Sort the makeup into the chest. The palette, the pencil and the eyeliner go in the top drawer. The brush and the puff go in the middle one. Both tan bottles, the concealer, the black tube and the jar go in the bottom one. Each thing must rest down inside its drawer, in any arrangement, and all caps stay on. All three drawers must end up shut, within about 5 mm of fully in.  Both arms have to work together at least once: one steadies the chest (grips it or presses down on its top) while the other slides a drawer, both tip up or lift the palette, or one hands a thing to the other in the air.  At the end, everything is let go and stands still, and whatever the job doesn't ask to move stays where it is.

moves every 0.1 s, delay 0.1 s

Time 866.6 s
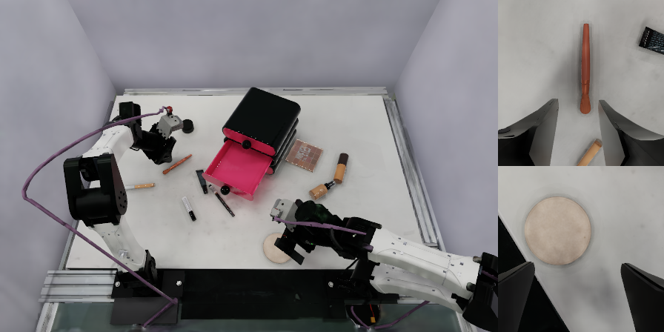C559 R527721318446577533545494589085 L429724392546581537563500423043

R499509487495486500500 L500503498
R500509487495486501500 L500503498
R500509488494487501500 L500503498
R500510488494487501500 L500503498
R498509489495489501500 L500503498
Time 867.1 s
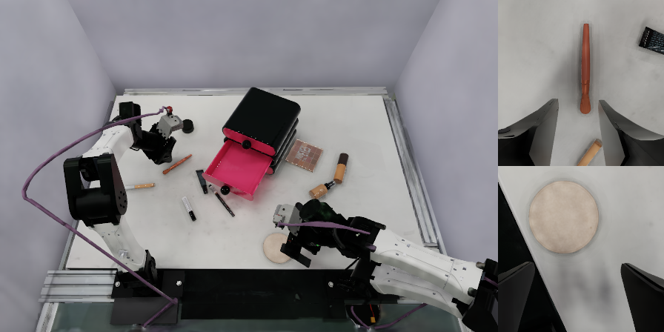C559 R530723315444579525535495594085 L429724392546581537563500423043

R495507490495491501500 L500503498
R493505492496493502500 L500503498
R492505493496495503500 L500503498
R492504494496496503500 L500503498
R491504494496496503500 L499502499
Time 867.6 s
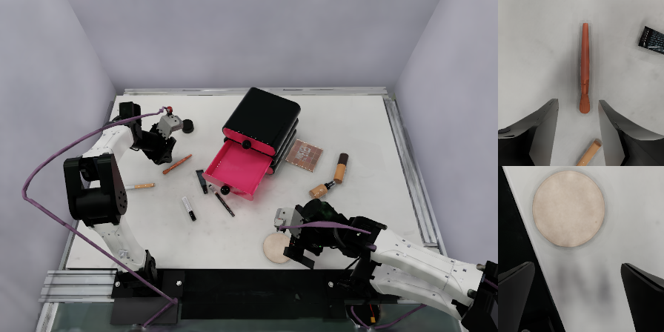C559 R531724314444580521529495596085 L429724392546581537563500423043

R492503496496497503500 L499502499
R492501498498498503500 L499502499
R494499500499499503500
R496499501
R497498502
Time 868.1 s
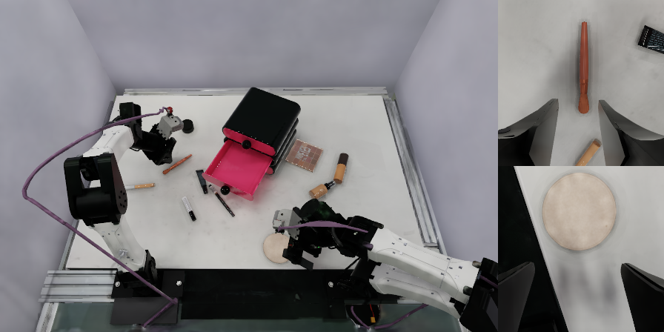C559 R529725312442580516526500596085 L429725392546581536563499423043

hold
hold
hold
hold
R500510501 L503505501
R498519501 L505511502
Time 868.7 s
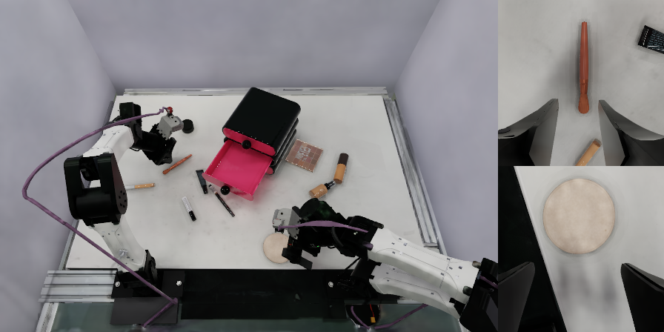C559 R529725313441579516526500596085 L429725392546581536563499423043

R495530502 L510523505500501500500
R491534503 L514534507
R488528505 L516538506
R485520507504501503500 L514536506
R486512508504501504500 L508525507
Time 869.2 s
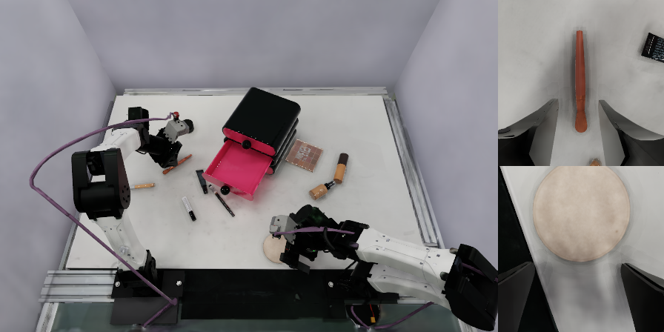C559 R529738312444582513526502597085 L433733393547582534562497421043

R488509507504501504500 L503518507
R487505507503502503500 L502516504
R488506505 L502516502
R488505503 L502516500
R490504501 L502514499
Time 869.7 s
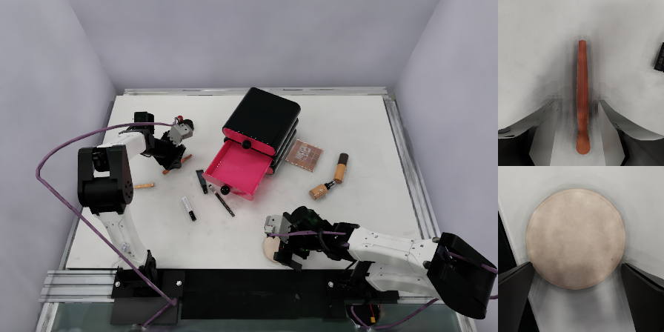C559 R523740315439578517525499597085 L434739395547581536562499422043

R496504499498502497500 L502511499
R501505498498502496500 L502510498
R504505497498502496482 L502510496499500500460
R505505497498502496482 L502510496498500500460
R506505497498502496487 L501510495498500501470
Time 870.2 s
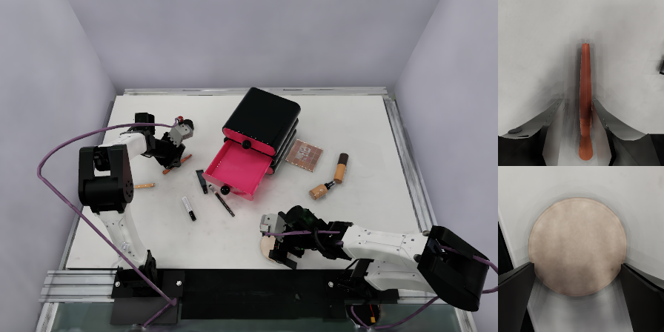C559 R520740316438577517525499597080 L434740396547580537562499422020

R506505496498502496491 L501509495498500501492
R506505496498502496491 L501509495498500501492
R506505497498502496491 L500509494498500501492
R505497498498501496490 L501499493
R505489499498501496490 L502489492497500501492
